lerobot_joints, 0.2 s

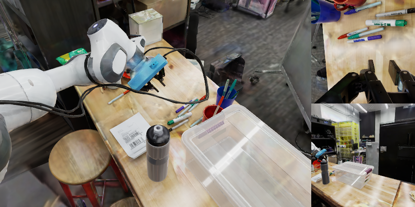R joints -76 -63 108 -91 34 132 -48, 535 529 164, 54 -15 -83, -83 6 -55, 30. Camera 159 -11 772, 38 57 -73, 83 -55 0
{"j1.pos": -75.9, "j2.pos": -62.6, "j3.pos": 107.8, "j4.pos": -90.5, "j5.pos": 34.5, "j6.pos": 132.3, "j7.pos": -48.1, "grip.pos": 34}

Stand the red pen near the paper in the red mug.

{"j1.pos": -75.7, "j2.pos": -59.0, "j3.pos": 111.4, "j4.pos": -90.2, "j5.pos": 32.4, "j6.pos": 132.8, "j7.pos": -61.2, "grip.pos": 34}
